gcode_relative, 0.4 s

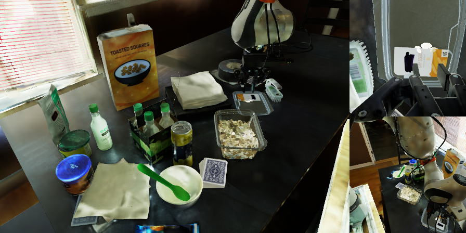R 452 -315 47, 0 -1 -100, 83 56 -1, 31. Camera 206 496 533, 49 -63 -60, -81 -58 -5

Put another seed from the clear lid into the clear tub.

G91 G1 X-0.2 Y0.2 Z-0.5 A0.0 B0.0 C0.0 S30.9
